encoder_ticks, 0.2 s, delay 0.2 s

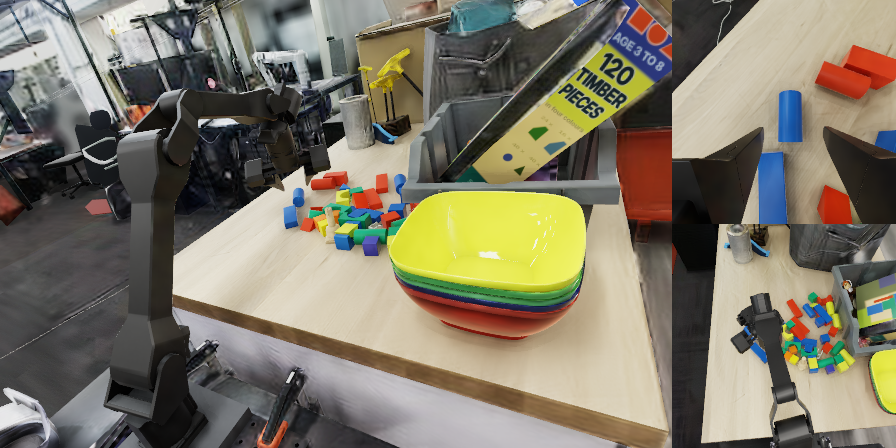R joints 8 122 108 -46 -14 -22, 518 114 59, 44 31 -84, 56 -83 -1, 53. Camera -112 -412 353, 73 51 -46, 46 -86 -21
2137,3442,3281,1521,1884,1794,53

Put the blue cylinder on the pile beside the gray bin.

2143,3461,3279,1549,1888,1804,54
